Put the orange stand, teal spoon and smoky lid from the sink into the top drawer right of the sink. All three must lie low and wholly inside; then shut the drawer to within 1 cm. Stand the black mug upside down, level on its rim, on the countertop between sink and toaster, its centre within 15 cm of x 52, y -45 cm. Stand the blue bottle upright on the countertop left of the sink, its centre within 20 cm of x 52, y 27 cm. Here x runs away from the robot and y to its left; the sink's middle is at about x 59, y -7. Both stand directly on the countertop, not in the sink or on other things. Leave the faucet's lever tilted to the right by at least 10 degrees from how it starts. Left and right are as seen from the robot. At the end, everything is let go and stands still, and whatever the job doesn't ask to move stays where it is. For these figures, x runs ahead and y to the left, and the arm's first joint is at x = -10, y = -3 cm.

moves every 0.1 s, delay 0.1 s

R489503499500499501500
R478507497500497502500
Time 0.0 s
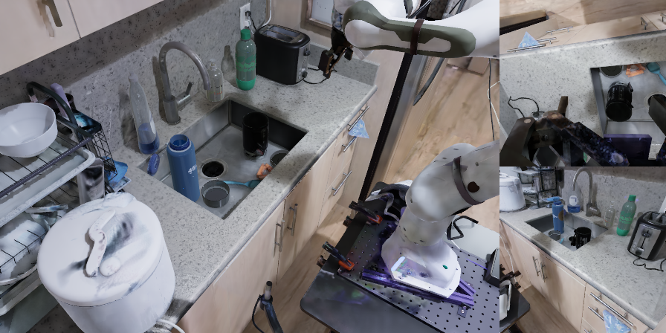C545 R562641490505595531428525435088e641587381

R454514494500495505500
R434520492500493508500
R420525491500492509500
R414528490499491509500
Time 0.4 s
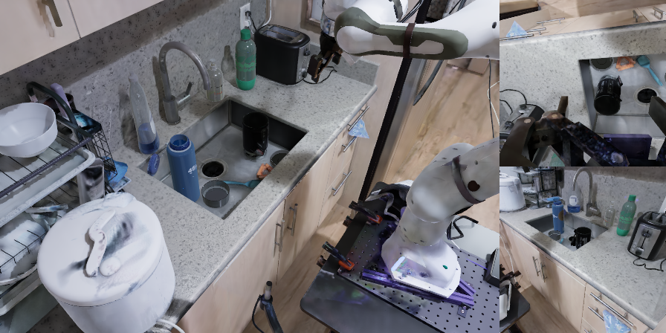C545 R551645488499595531431522431088e639585384

R412528491499491510500
R411527491499491510500
R411526492499491510500
R411524492499491510500
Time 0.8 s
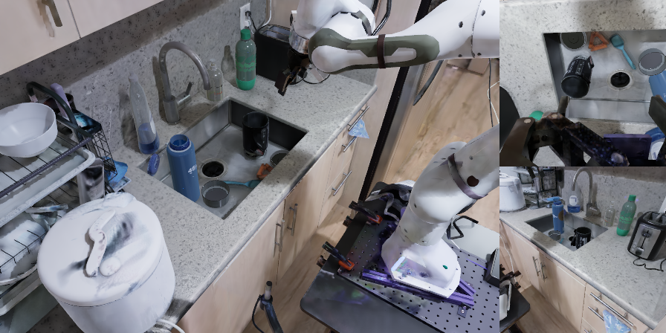C545 R527654484488594530436516424088e631582392

R409522493499491510500
R408522493499491510500
R407522494499491510500
R407523494499491510500
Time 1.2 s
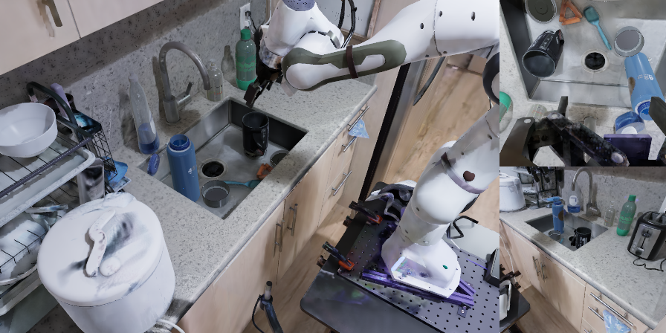C545 R502662480476593528443510418088e619581400

R406523494499491510500
R406523494499491510500
R406526496499491510500
R407529497499491510500
